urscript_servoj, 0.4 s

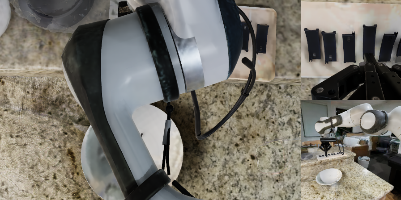R joints 12 48 7 -55 -7 110 22, 767 219 153, 10 0 -100, 4 100 0, 2. Camera 554 222 803, 12 1 -99, 3 -100 -1
servoj([0.2129, 0.8450, 0.1308, -0.9649, -0.1302, 1.9148, 0.3802])
rq_move(250)

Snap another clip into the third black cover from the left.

servoj([0.2117, 0.8437, 0.1291, -0.9981, -0.1319, 1.9471, 0.3844])
rq_move(253)
